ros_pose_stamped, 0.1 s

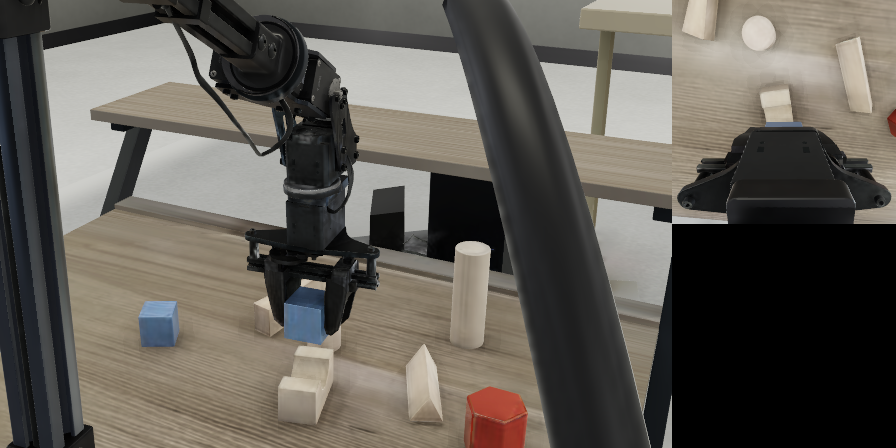R 282 37 82, 0 0 -100, 13 -99 0, 28. Camera -190 -231 378, 82 43 -39, 46 -89 0
pose: {position: {x: 0.2816, y: 0.0366, z: 0.0819}, orientation: {x: 0.998, y: 0.065, z: 0.001, w: 0.002}}
gripper: {position: 0.0284}

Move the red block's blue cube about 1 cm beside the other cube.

pose: {position: {x: 0.2786, y: 0.0678, z: 0.0758}, orientation: {x: 0.994, y: 0.106, z: 0.001, w: 0.002}}
gripper: {position: 0.0000}
